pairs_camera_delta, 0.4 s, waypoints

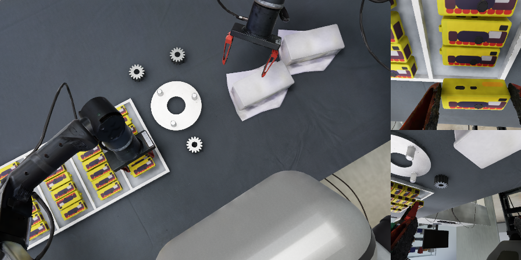R 112 -146 785, -23 76 61, 94 32 -6, 85. L -136 82 851, 15 42 89, 85 -52 10, 60. Camera 919, 0 -18 -98

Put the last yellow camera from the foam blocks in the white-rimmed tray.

R: position x=+0 y=+0 z=+0 rotation rx=+0.0 ry=+0.0 rz=-0.1 grip=+1 | L: position x=+3 y=+11 z=+6 rotation rx=-0.4 ry=+0.6 rz=+2.0 grip=-13
